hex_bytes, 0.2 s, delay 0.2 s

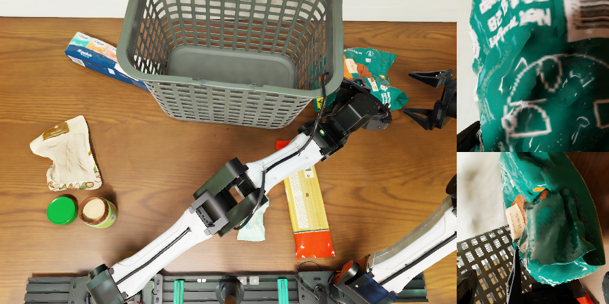R 459 652 379, -63 53 57, 18 81 -56, 90. L 348 703 411, 50 34 80, 2 91 -40, 68. Camera 788, 3 94 33, 100 -3 0

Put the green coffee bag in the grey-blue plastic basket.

8147C57B983D80A7DB29C80C7D47DA7D37F6830BED
